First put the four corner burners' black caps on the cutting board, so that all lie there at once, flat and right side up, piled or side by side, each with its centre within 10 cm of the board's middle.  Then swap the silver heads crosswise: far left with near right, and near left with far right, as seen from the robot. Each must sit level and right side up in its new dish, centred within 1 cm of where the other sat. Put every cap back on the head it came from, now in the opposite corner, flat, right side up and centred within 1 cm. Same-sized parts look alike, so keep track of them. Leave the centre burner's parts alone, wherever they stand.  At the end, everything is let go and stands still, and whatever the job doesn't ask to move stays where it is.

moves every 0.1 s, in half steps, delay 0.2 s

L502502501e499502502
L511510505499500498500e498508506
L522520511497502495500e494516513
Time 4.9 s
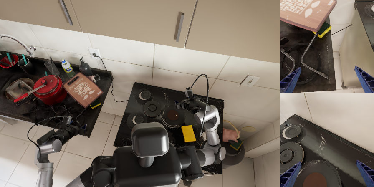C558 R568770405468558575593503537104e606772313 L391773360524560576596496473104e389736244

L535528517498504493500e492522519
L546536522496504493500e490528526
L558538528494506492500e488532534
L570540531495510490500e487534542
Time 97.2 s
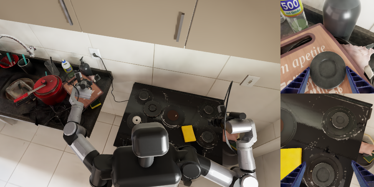C558 R620773364495585553599500511086e622738271 L380781449474559576594498534070e402737332

L502460499500500500488
L529436481500508500490
L556424465502518501490
L586452442502530501490
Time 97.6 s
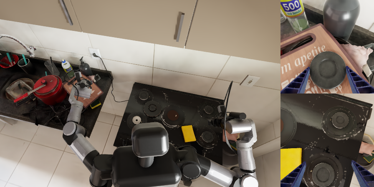C558 R620773364495585553599500511086e622738271 L381777448474561575594499533070e400735330

L605480427500536500490
L611494421498536501490
L613490423499536502490
L611496422499538502490
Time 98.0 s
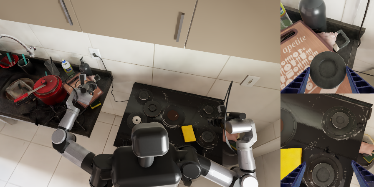C558 R620773364495585553599500511086e622738271 L399770435490562578599498513070e390731318

L611500422501538502490
L608508424501536502490
L609516422500536500490
L606526423500534500490
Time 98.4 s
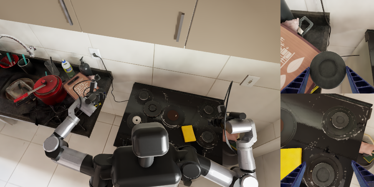C558 R620773364495585553599500511086e622738271 L422771418510563577599500487070e384727308

L604534425502534501490
L603542426502534501490
L599550427499534502490
L600556430500532500490
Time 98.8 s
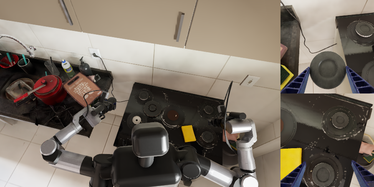C558 R620773364495585553599500511086e622738271 L444778402529563572593500463070e382727302

L598560431502532499490
L590558435501530498490
L580552440500526500490
L558534459502520501490
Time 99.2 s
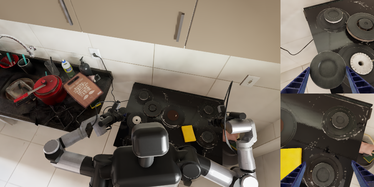C558 R620773364495585553599500511086e622738271 L464791387544563564582500443070e382734303

L540522472500514500490
L519508491502506499490
L509498498
L501494502
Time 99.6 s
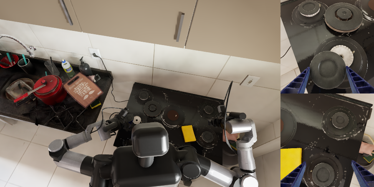C558 R620773364495585553599500511086e622738271 L474799379552563557575500433070e384741304

L503492503
L501492504
L501494504
L501496504
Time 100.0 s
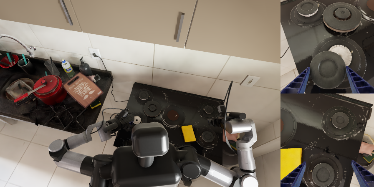C558 R620773364495585553599500511086e622738271 L475799378552563557574499433070e384742304

L499496502
hold
hold
hold
hold
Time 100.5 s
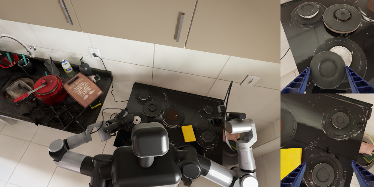C558 R620773364495585553599500511086e622738271 L475798379552563558574500433070e384743305

L516506503
L530514505
L549526504
L557532506
L546536501
L527540500
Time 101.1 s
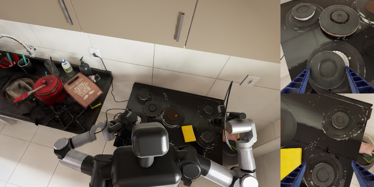C558 R620773364495585553599500511086e622738271 L482802380552562558574501433070e388750308

L511538499
L502532499
L500518500
L501510496
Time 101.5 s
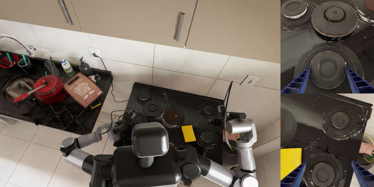C558 R620773364495585553599500511086e622738271 L487808381552562558574500433070e393757311

L502504499498500499517
L503504497498500499517
L503480497498500499512
L501458496
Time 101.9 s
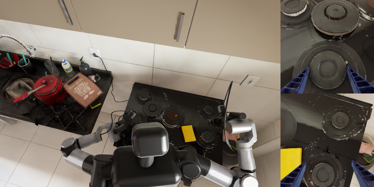C558 R620773364495585553599500511086e622738271 L487809381552562558574500433079e393758311

L493428504502490501500
L489414503499482502500
L494428500500482500500
L491452503502484501500
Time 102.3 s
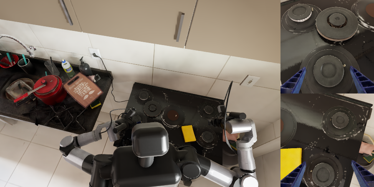C558 R620773364495585553599500511086e622738271 L486799381549563560578499437085e393754313

L496480499500492500500
L500492500
hold
hold
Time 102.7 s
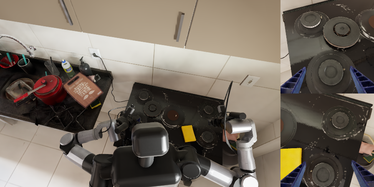C558 R620773364495585553599500511086e622738271 L485791381543563565583500444085e394752317

hold
hold
hold
hold
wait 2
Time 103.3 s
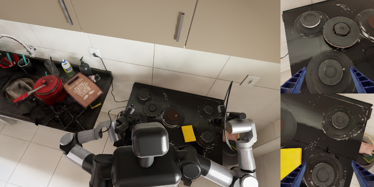C558 R620773364495585553599500511086e622738271 L485791381544563564583500444085e394752317

hold
hold
hold
hold
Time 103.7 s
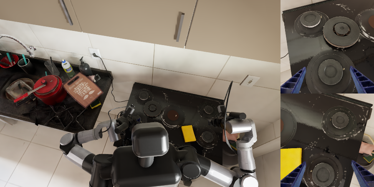C558 R620773364495585553599500511086e622738271 L485791381543563564583500444085e394752317

hold
hold
hold
hold
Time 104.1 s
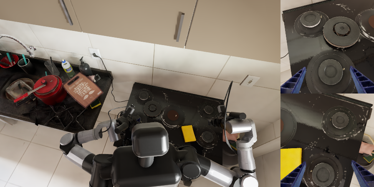C558 R620773364495585553599500511086e622738271 L485791381543563564583500444085e394752317

done
